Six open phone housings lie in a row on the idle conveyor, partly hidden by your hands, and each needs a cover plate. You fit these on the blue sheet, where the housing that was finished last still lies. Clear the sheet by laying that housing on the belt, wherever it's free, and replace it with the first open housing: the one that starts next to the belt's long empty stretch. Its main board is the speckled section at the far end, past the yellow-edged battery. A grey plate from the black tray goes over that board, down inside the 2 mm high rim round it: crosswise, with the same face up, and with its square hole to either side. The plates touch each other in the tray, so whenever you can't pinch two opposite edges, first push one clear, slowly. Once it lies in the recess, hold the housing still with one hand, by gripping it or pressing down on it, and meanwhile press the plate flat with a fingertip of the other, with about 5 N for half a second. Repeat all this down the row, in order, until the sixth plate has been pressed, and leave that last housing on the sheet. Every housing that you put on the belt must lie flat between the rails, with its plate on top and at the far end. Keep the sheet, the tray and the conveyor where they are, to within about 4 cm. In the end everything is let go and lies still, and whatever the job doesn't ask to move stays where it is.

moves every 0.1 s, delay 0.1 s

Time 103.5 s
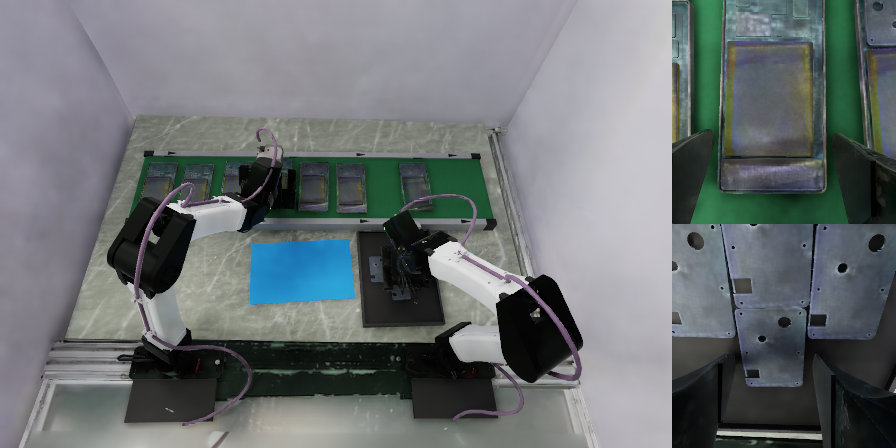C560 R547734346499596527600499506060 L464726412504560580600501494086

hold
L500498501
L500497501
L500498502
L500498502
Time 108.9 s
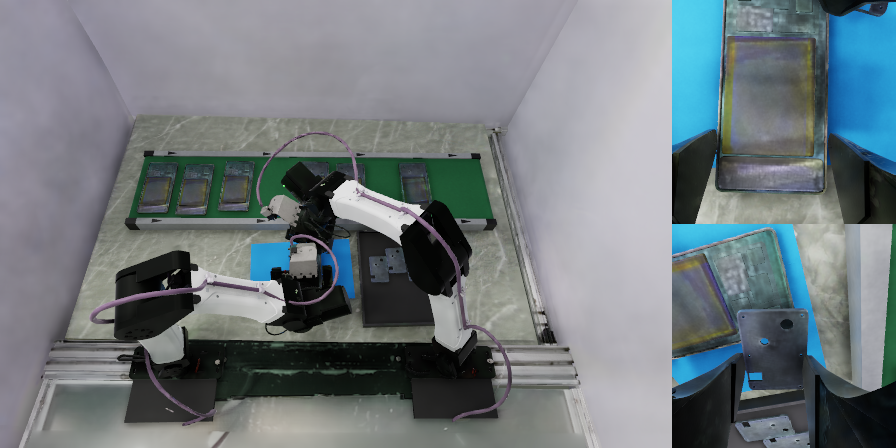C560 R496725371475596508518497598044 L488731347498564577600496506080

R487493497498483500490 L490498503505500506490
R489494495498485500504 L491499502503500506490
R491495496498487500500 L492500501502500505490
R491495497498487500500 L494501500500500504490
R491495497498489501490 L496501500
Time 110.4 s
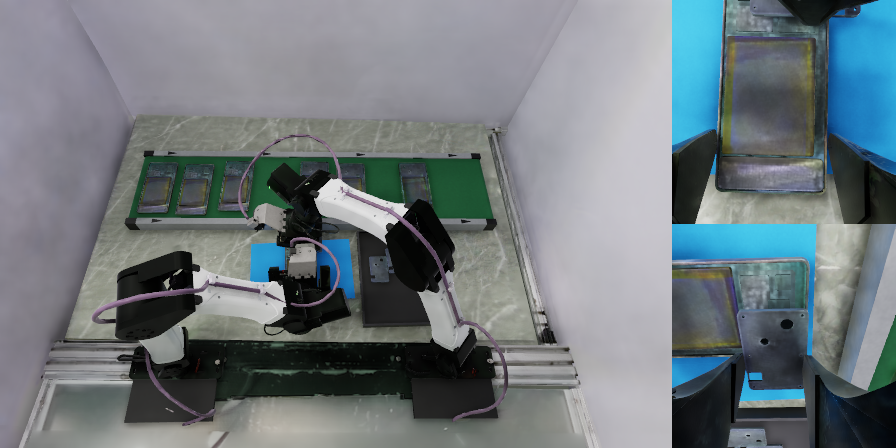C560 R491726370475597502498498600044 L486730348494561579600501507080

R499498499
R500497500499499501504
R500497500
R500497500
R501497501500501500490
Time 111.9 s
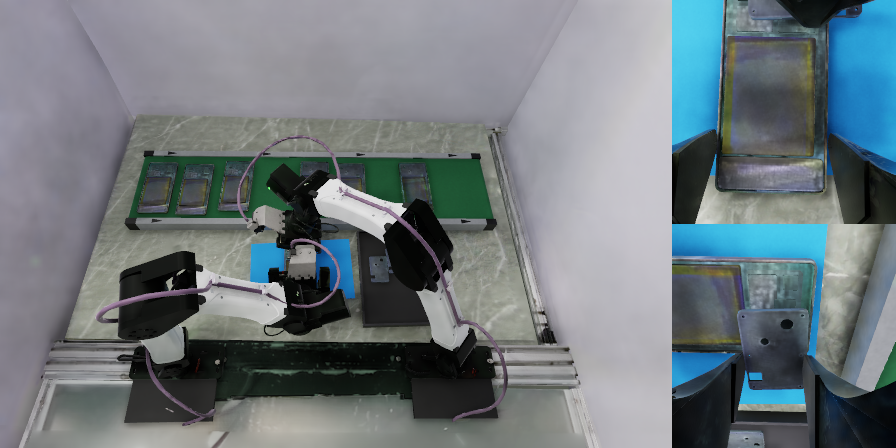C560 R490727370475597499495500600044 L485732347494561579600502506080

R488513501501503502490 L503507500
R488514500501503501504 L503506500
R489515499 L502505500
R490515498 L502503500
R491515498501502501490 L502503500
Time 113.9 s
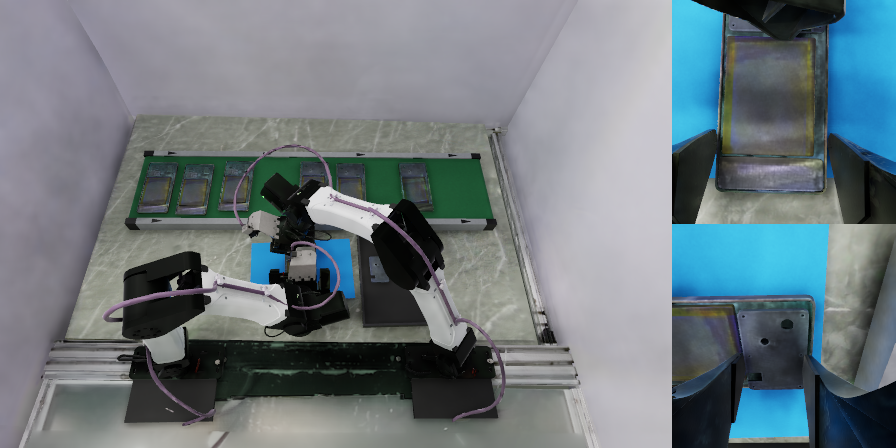C560 R486734370473596501499499600044 L485734348494560580600502506080

R500498500500500501490 L502501499
R500498500 L502501499
R500498500500500501504
R500497500
R500497500
R500497500500499500514
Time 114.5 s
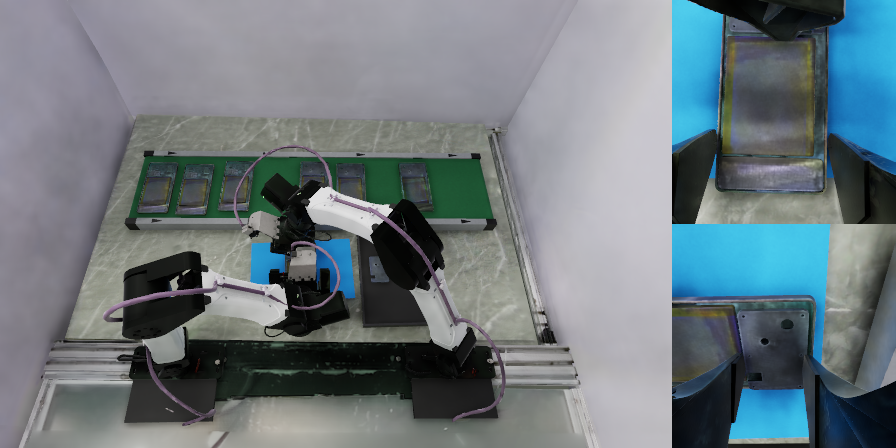C560 R486734370473596501499499600044 L485734348494560580600502506080

R500497500500499500514
R500497500500500500512
R500497500500500500512
R500497500500500500512
R500497500500500500512
R500497500500500500512
R500493500500500500512
R500488500500500500512
R500484500500500500512
R500481501500500500512
R499481502500500501512
R498482501500500501512 L500502499
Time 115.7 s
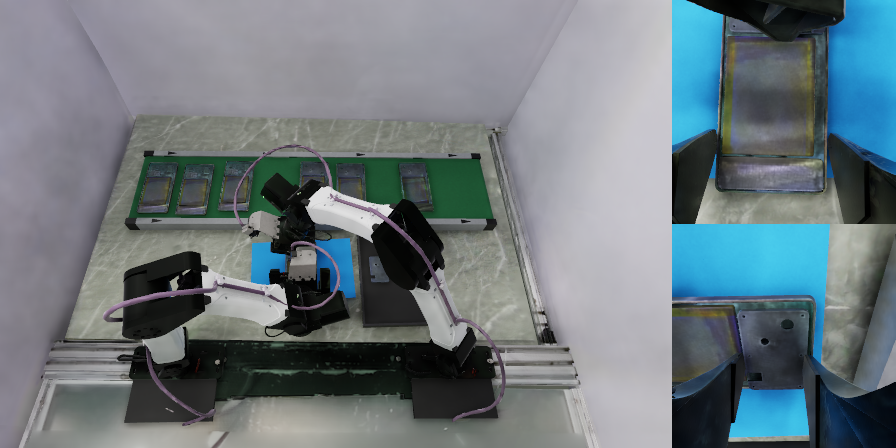C560 R487734370475597502499498600045 L486733348495559580600500506080

R496483500499500503460 L498503498
R495483499499500503460 L497503497
R494484499499500503460 L497503496
R495487501501500503460 L497503497
R496490503501500502460 L496502497
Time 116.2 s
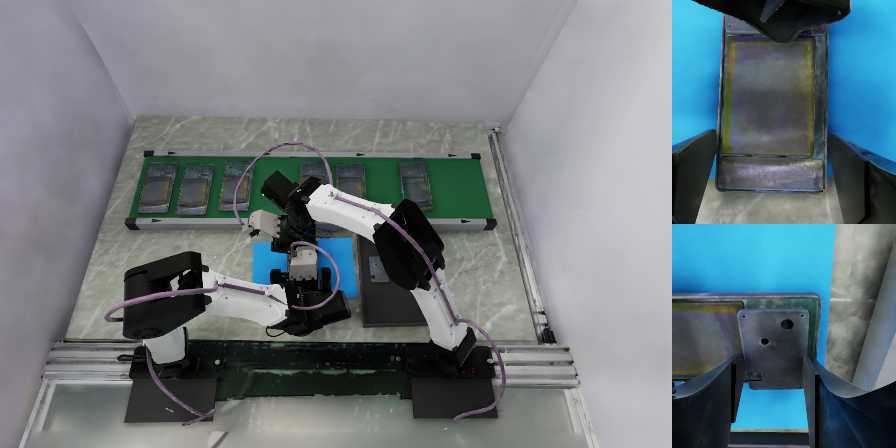C560 R487731370474597500499500600044 L487733348495559580600499506080

R498498502 L496502498
R499505502 L497502497
R500512501 L497502498
R500516501 L497502498
R500516501 L496502498
R501519501 L497502498
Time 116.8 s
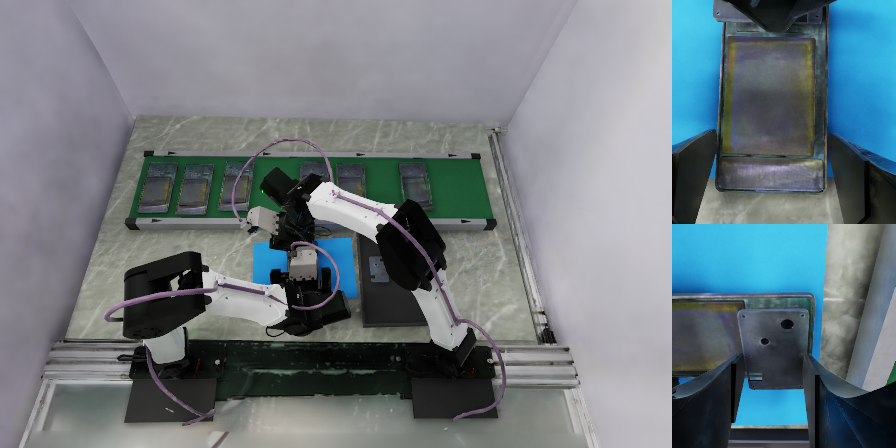C560 R486729370472596501498499600044 L487733348495559580600499506080

R502522500 L497502498
R503524500 L498501498
R503525500 L498501498
R502526501 L498501498
R502525500 L498501498
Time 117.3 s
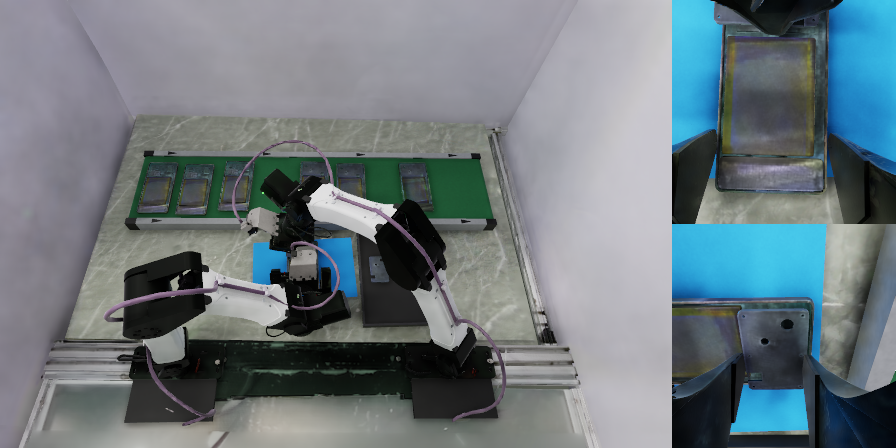C560 R485731370472596501498498600044 L487733348495559580600499506080

R503523500 L498501498
R503522500 L498501498
R504521500 L498501499
R504521499 L498501499
R504521499 L498501499
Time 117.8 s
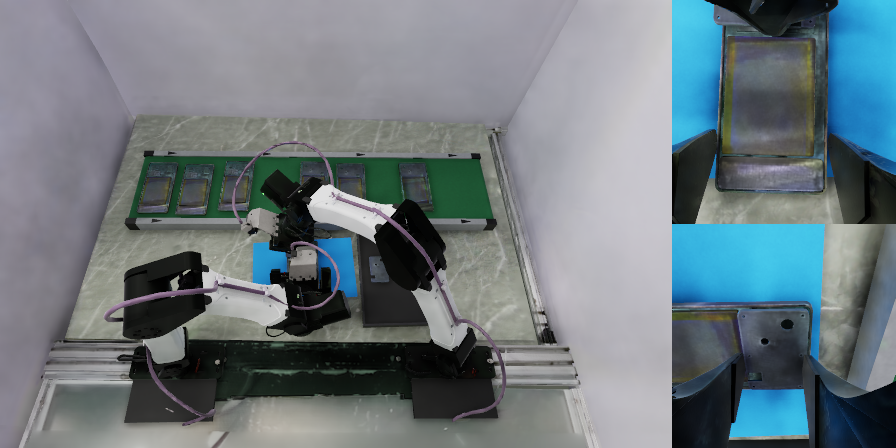C560 R485732370471596502498498600044 L487733348495559580600499507080

R504520499 L498501498
R502516500 L498501498
R501513500 L499501498
R501513500 L498501499
R501512500 L498501499
R502512501 L498501499
R502512500 L499501498
R502512501 L499501498
R501512500 L499501499
R502512500 L498501499
R501511500 L498501499
R502511501 L499501499
R502512500 L499501499
R502512501 L498501499
R501508500500500498504 L498501499
R501504501 L499501499
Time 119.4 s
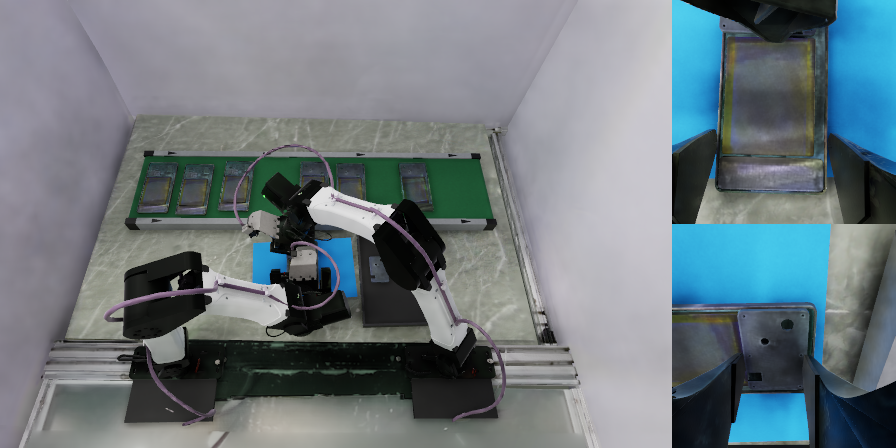C560 R486734370471596501498498600044 L487733348495559580600499507080

R501500500 L499501499
R501496501 L499501498
R504496502 L499501499
R506496502 L499501499
R506496502 L498501499
R505497501 L499501499
R504497500 L499501498
R504497500 L499501499
R504497500
R504497500
R504496500
R504497500
R504497500
R504497500
R503497501
R501496501
R499496502
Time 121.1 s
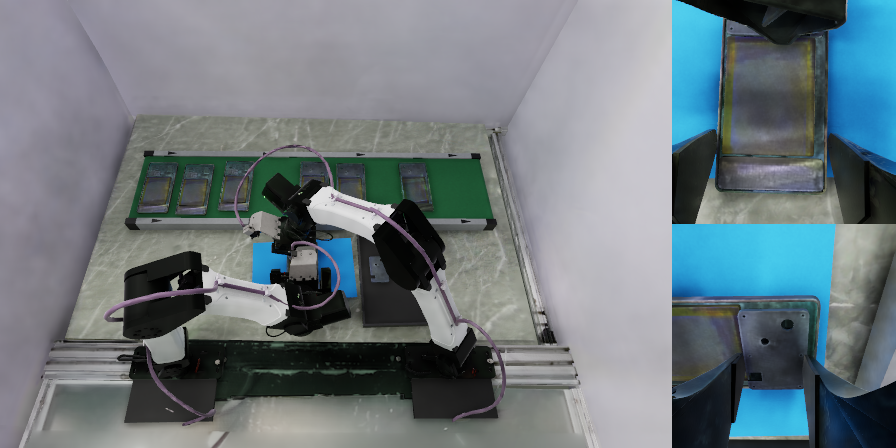C560 R488734369475597500498499600044 L486734348495560580600500506080

R497496502
R495497503501500503500
R495497503501500503500
R495497502
R495497502
R495497502
R495497501
R496498501
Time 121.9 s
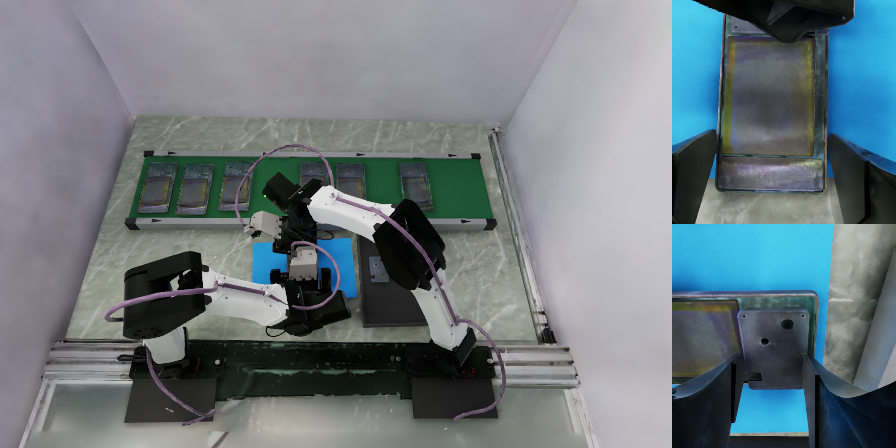C560 R487734370474597501499499600044 L486734348495560580600500506080

R497498500
R498498499
R499498499
R500498499
R501498499
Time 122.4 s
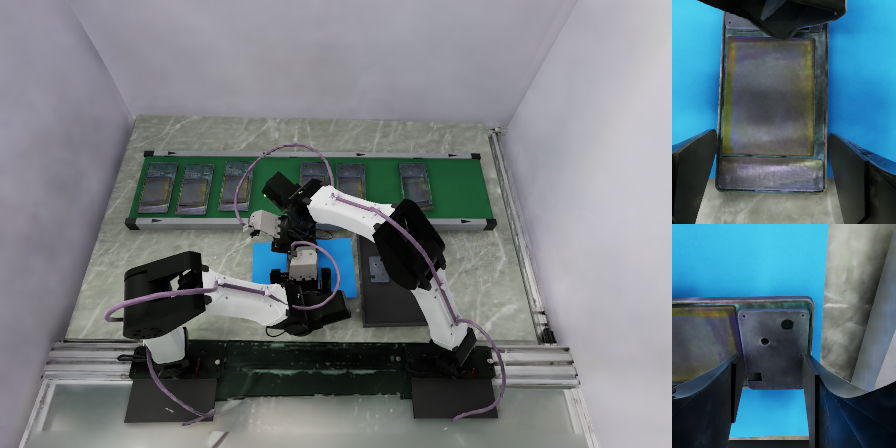C560 R486734370473596501498499600044 L486734348495560580600500506080

R501498499
R501498499500500500515
R501499499500500500515
R501499499500500500512
hold
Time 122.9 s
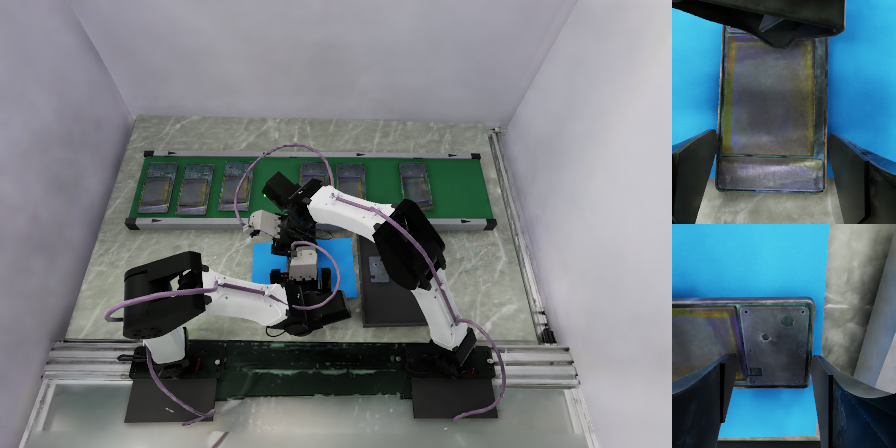C560 R486734370473596501498499600058 L486734348495560580600500506080

hold
hold
hold
hold
hold
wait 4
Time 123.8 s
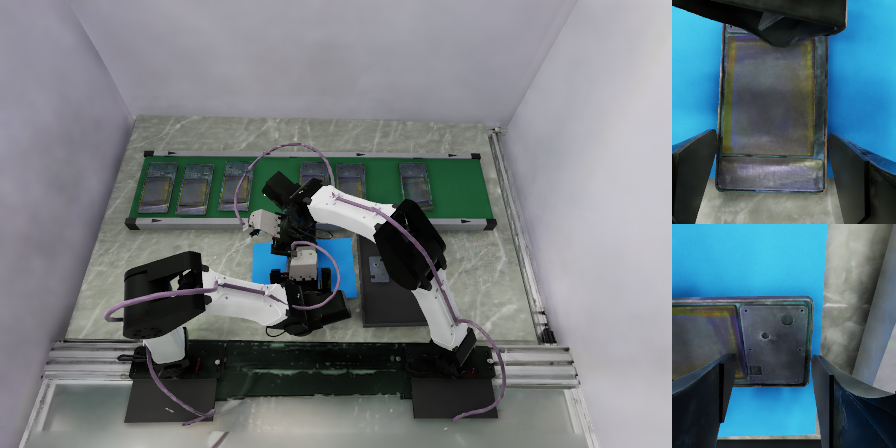C560 R486733370472596501498498600058 L486734348495560580600500506080

R501502499
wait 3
R500497500
R500492501
R500489501
R500486501
R499486502
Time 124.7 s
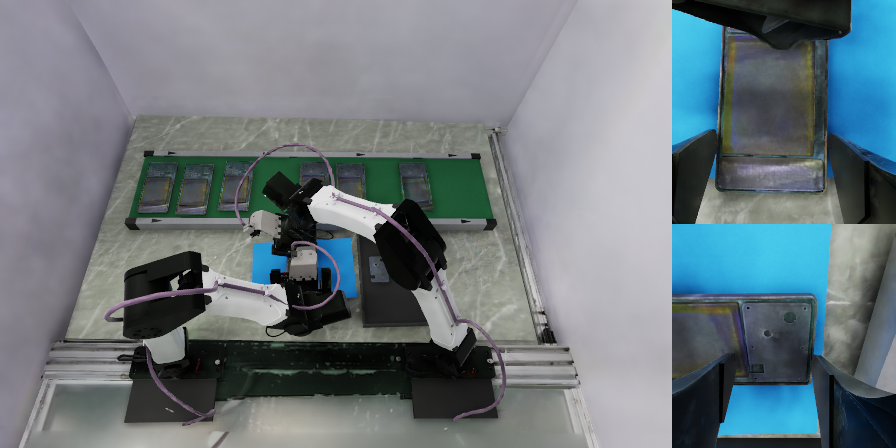C560 R487733369474596500498499600058 L486734348495560580600500506080

R497486503
R497488503501500501460
R497489504501500501460
R497490504501500501460
R497490504501500501480
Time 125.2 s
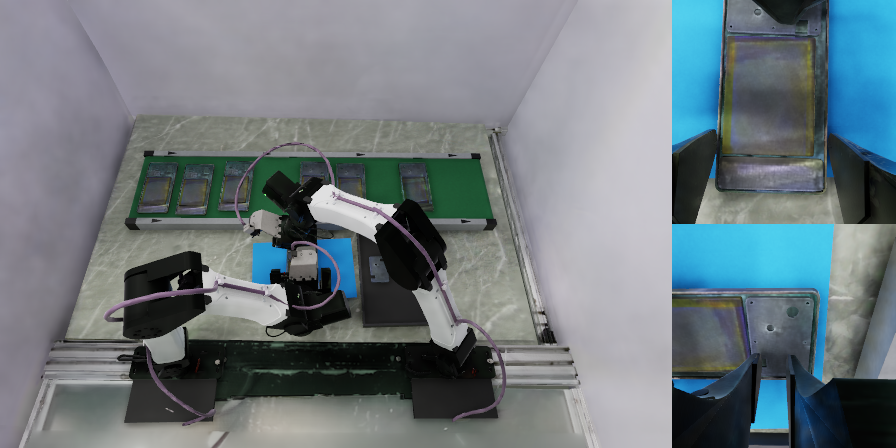C560 R487732369474597500498500600015 L486734348495560580600500506080

R497492504501500501485
R499496502
hold
hold
hold
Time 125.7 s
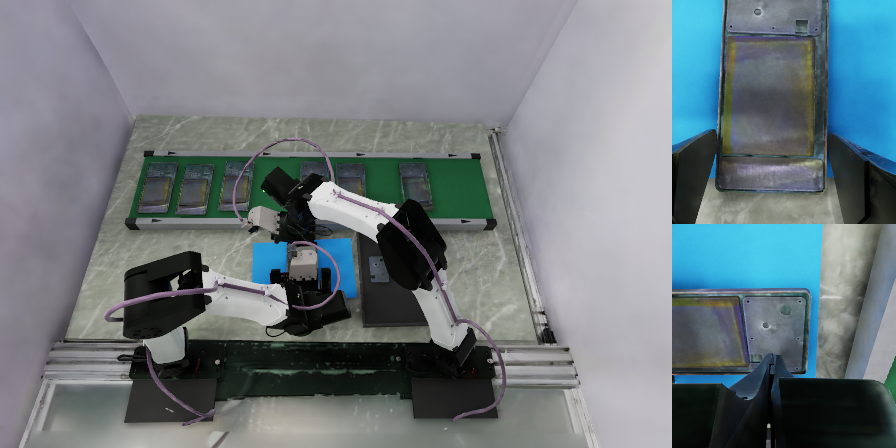C560 R487729370473596501498499600000 L486734348495560580600500506080

R500504500
R500508500
R500512501
R500515500
R500515500
R501518499
R501520499
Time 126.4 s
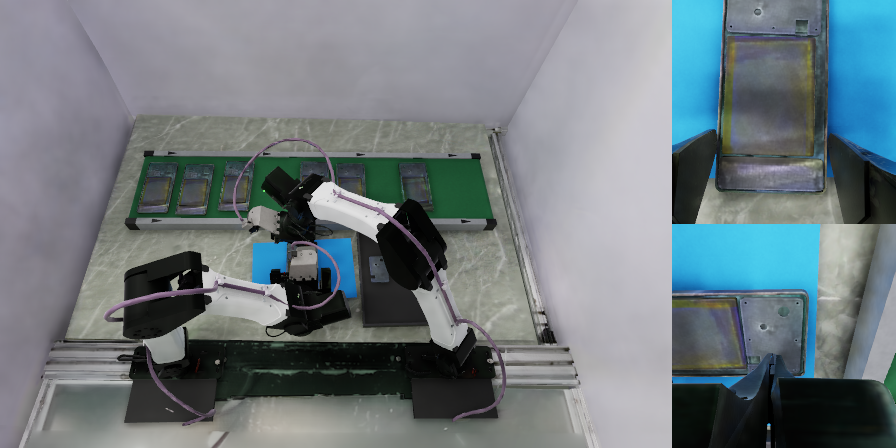C560 R486730371472596501498498600000 L486734348495560580600500506080

R501521499
R502523499
R502524498
R502524498
R502521498
